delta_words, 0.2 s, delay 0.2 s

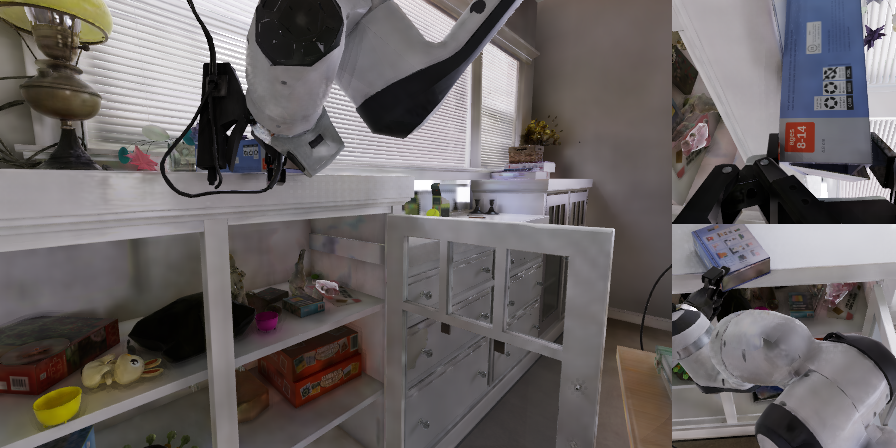R -111 -56 596, -25 21 95, 3 -97 22, 64. Camera -28, 0 11 99, 100 1 0

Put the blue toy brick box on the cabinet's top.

R left 23 away 5 ccw 2 close 37
